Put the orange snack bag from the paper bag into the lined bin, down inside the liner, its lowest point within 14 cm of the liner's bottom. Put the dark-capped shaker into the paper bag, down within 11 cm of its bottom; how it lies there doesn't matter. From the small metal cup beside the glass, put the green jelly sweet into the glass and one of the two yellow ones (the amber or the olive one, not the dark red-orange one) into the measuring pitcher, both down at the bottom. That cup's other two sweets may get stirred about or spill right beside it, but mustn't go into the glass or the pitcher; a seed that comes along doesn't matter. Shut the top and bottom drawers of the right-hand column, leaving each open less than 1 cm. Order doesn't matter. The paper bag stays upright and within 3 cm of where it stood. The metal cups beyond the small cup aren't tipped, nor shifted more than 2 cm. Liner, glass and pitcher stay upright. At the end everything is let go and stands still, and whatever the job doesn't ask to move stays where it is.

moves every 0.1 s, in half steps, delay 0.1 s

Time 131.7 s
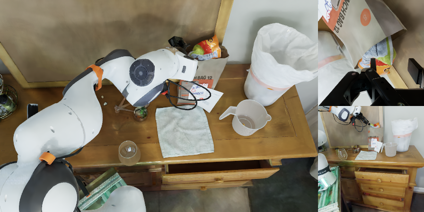C563 R529692404547558566452454575052e435633273

R504506512
R505508510
R511508512
R511508512
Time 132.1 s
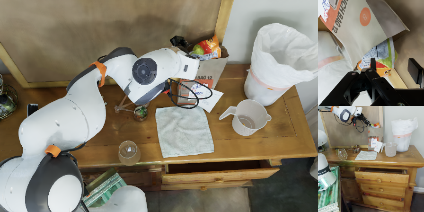C563 R530694406547558566452454575052e437633276

R509508511
R507508511
R504504508500502500460
R501502503500502500460
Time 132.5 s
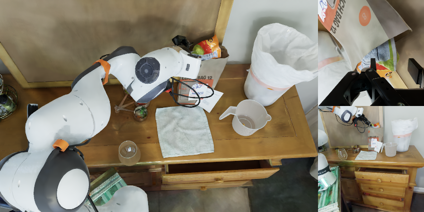C563 R532695407547558566452454575051e439632278

R500500500498502499460
R500502500498502499460
R502500501500502500469e504498499
R502500501500500500473e511494498
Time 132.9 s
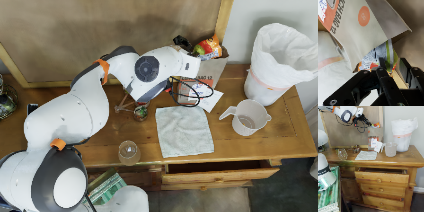C563 R532695408548559565452455575027e438633279

R502502501500500500473
R498500499500500500473
hold
hold
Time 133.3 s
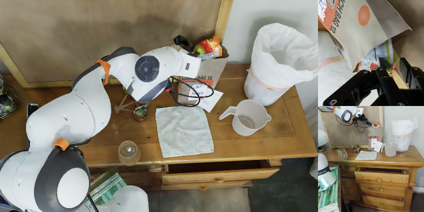C563 R532695408548558565452455575027e439632279

hold
hold
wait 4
R500452500
R500402500
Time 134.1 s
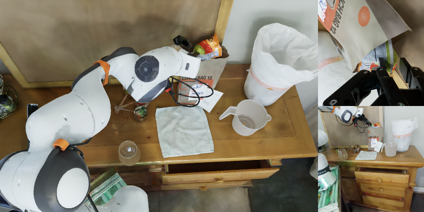C563 R532694408548558565452455575027e438633278

R496374499
R496386494
R501394484
R499390478
